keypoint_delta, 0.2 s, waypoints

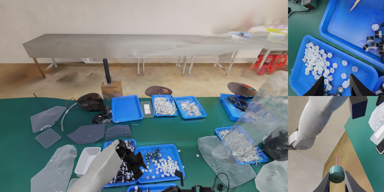R 79 687 163, -100 -1 0, 0 87 49, 18. L 13 784 308, 61 77 -20, -75 48 -45, 32. Base. Camera 991, 1 62 78, 100 -1 0

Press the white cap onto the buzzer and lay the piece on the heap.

R500500500500505503500495497 L529521496468515500484518495 B500500499
